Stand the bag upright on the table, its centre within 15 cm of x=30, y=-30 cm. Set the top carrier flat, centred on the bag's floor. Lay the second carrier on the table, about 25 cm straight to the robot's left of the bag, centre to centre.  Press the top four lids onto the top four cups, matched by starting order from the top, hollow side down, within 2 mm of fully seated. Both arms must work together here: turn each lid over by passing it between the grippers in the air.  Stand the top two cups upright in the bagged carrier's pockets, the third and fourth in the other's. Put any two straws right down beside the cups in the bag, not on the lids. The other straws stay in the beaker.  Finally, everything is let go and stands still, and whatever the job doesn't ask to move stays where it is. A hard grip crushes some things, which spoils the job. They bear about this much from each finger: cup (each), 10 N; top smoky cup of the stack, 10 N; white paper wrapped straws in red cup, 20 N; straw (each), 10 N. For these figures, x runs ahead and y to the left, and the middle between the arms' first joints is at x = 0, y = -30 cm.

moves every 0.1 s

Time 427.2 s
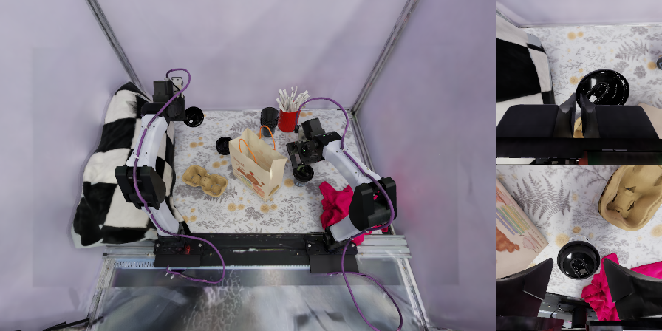C560 R554708373489592537596500527084 L428675416502565576600500497007

R506514474480499494500
R505511478487499496500
R503506485492499497500
R502506487493499498500
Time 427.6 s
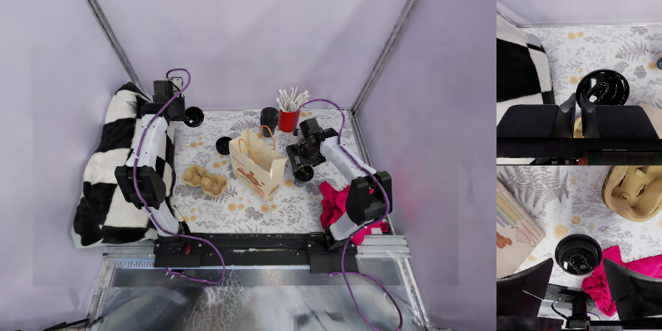C560 R555711370491595529596500527084 L428675416502565576600500497007

R502505488494499498500
R502505488494499498500
R502505488494499498500
R502505488494499498500
R502505489494499498500
R502504491495499498500
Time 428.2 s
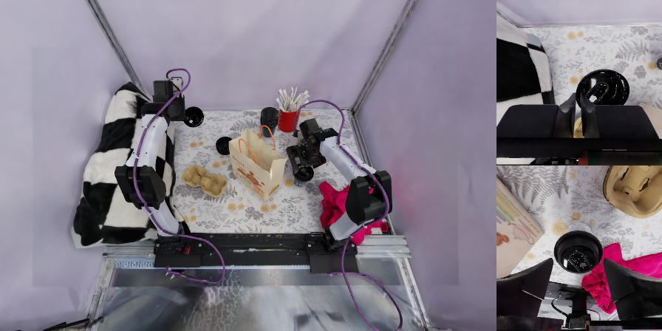C560 R556711369492596526596500527084 L428675416502565576600500497007

R501503494497500499500
R501501497
hold
hold
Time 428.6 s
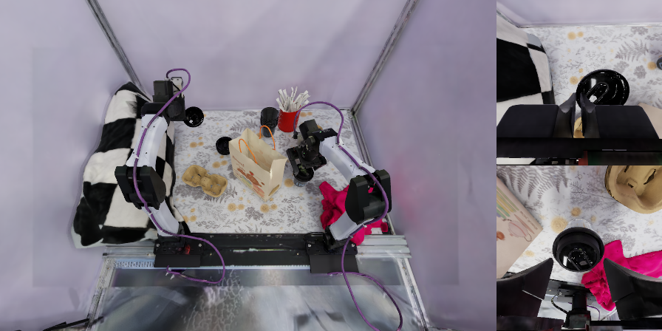C560 R556712367493597523596500527084 L428675416502565576600500497007

R499498502
R499498502
R499498501
R500498502
R500499502
R500499502
R500498502
R499499501
R499499501
R499499501
R500499502
R500499502
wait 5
R499500501
R499500501501500500460
R499500501500500500460
R500501500500500499460
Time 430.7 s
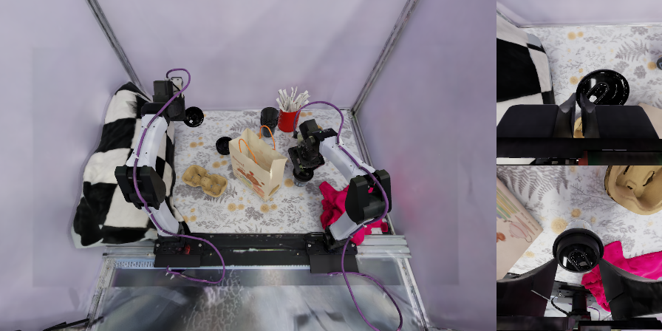C560 R556712368493597524596500527069 L428675416502565576600500497007

R500501500500500499460
R500498500501500500460
R500496500501500500460
R500482500506500501490
R501469499510500502490
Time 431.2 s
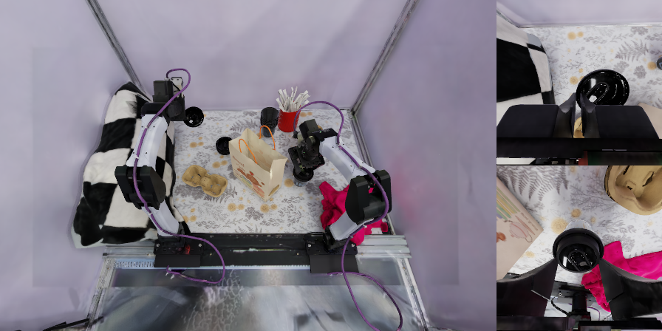C560 R556711368492596525596500527069 L428675416502565576600500497007

R503442494513503503490
R505422489514506503490
R506408483514507503490
R506406477513506502490
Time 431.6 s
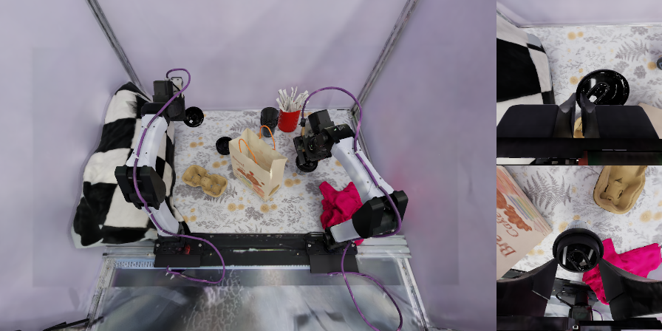C560 R556688368489589543597500524069 L428675416502565576600500497007

R505411467513503502490
R504416462514500502490
R503418459517497503490
R502418458521495505490
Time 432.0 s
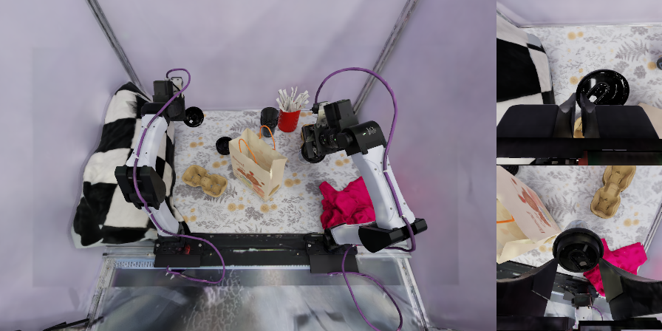C560 R555659359484578561597500526069 L428675416502565576600500497007

R494420456524489507490
R487424454526484508490
R465446458518473507490
R447466463510465505490
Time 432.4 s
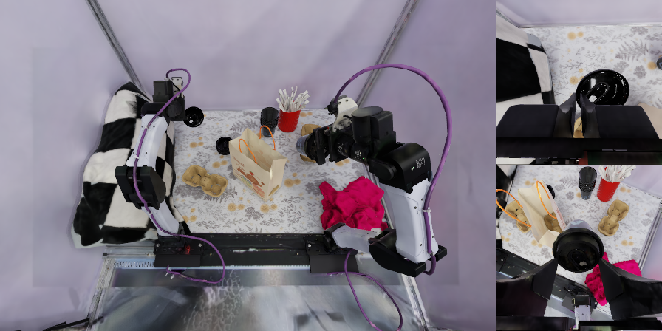C560 R550635344463556574590501544069 L428675416502565576600500497007

R436492480501466500490
R430510496496469496490
R443515509495480495490
R457510515498488497490
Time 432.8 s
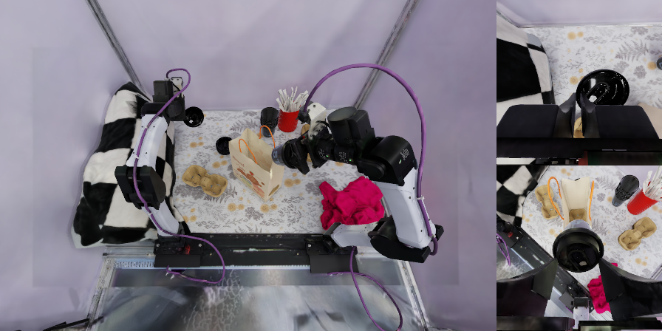C560 R532639341446562558574501568069 L428675416502565576600500497007

R475500512502494500490
R487491506505497503490
R493489503505497504490
R494490503505498503490
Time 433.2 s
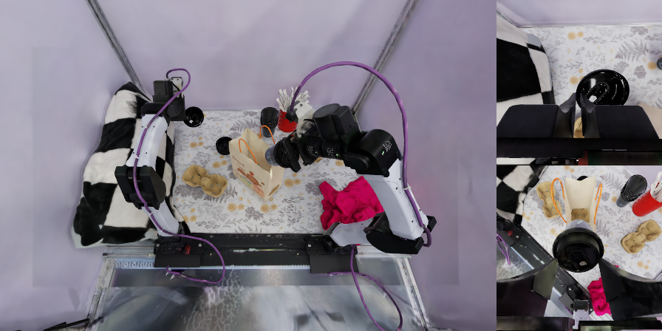C560 R528640343446563556572501569069 L428675416502565576600500497007

R495491503504498503490
R495492504504498502490
R495493503503499502490
R496494502502499502490
